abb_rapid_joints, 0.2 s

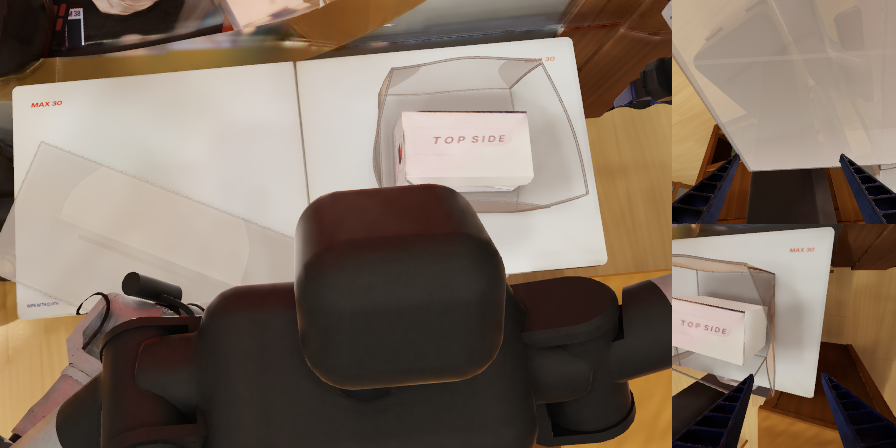R joints -46 -95 44 -73 -117 80 -104, 344 -467 260, 11 29 -95, 8 -96 -28, 67. L joints 27 54 -24 -125 56 62 6, 34 193 14, -14 -39 -91, 89 -45 6, 102. Camera 40 23 1239, 16 -1 -99, -9 -100 0
T_ROB_R: MoveAbsJ [-46.1,-94.8,44.4,-73.2,-117.0,80.4,-103.5], vmax, fine, tool0;
T_ROB_R: g_MoveTo 67.4;
T_ROB_L: MoveAbsJ [27.1,53.8,-23.7,-124.8,56.2,61.9,5.7], vmax, fine, tool0;
T_ROB_L: g_MoveTo 101.8;

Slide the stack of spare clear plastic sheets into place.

T_ROB_R: g_MoveTo 68.4;
T_ROB_L: MoveAbsJ [25.3,52.7,-23.9,-125.0,55.5,63.5,3.6], vmax, fine, tool0;
T_ROB_L: g_MoveTo 100.8;
